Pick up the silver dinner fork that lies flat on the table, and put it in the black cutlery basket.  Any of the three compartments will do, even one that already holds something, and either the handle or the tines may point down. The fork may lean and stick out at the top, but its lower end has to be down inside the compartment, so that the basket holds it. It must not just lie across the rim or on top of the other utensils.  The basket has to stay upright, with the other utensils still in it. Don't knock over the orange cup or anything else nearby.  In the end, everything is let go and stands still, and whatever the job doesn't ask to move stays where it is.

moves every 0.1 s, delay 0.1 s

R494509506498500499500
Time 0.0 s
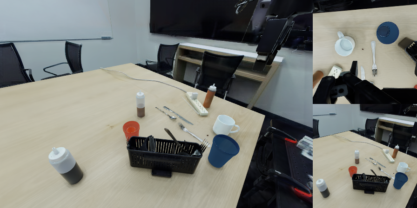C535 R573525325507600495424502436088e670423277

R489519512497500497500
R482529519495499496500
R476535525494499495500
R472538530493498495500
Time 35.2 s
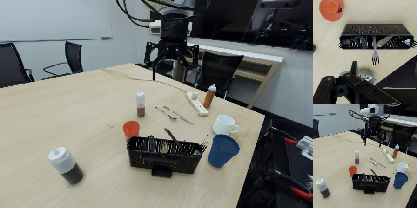C535 R511540329498597475599500490088e623438316

R503506501
R501505499
R499503499
R498501499
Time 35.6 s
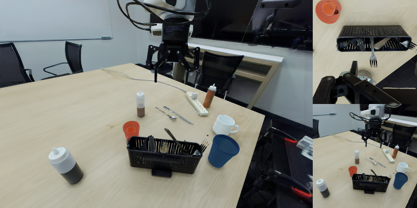C535 R513541329499597475599498489088e623438316

R497500500
R498500501
hold
hold
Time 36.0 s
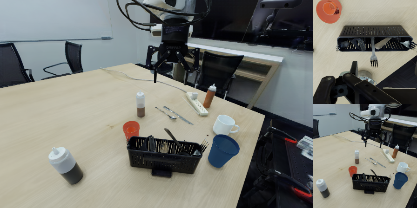C535 R512542329498597476599499489088e623438315

hold
hold
hold
hold
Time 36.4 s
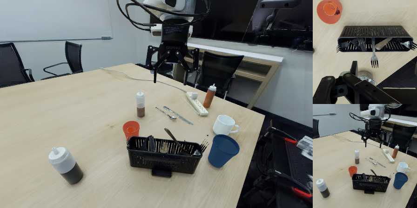C535 R512542329498597476599500489088e623438315

hold
hold
hold
hold
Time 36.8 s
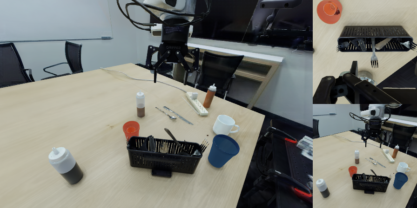C535 R512542329498597476599500489088e623438315

hold
hold
hold
hold
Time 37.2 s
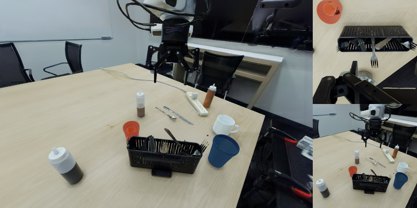C535 R512542329498597476599500489088e623438315

hold
hold
hold
hold
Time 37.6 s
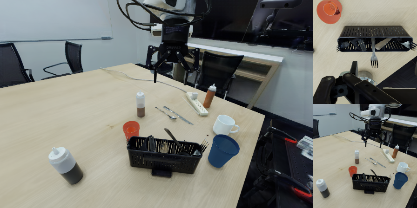C535 R512542329498597476599500489088e623438315

done
